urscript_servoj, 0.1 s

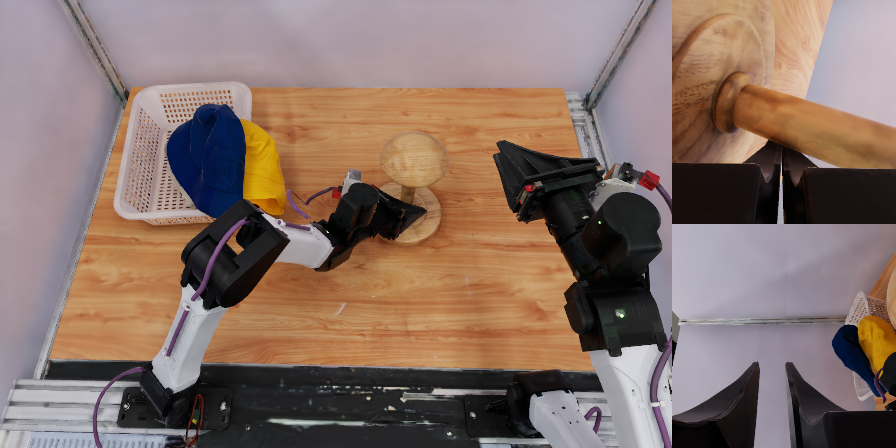R joints 7 40 53 -13 -8 90, 273 -214 401, 96 26 0, 0 0 -100, 20. L joints -46 128 70 38 0 -89, 390 -137 58, 66 -66 -36, 25 -26 93, 0. Camera -161 -6 962, 50 3 -87, 3 -100 -2
servoj([0.1202, 0.6999, 0.9334, -0.2313, -0.1426, 1.5656]) # right
rq_move(196) # right
servoj([-0.7948, 2.2385, 1.2137, 0.6550, -0.0007, -1.5578]) # left
rq_move(255) # left

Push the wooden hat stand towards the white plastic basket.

rq_move(197) # right
servoj([-0.7586, 2.2572, 1.2464, 0.6396, 0.0184, -1.5480]) # left
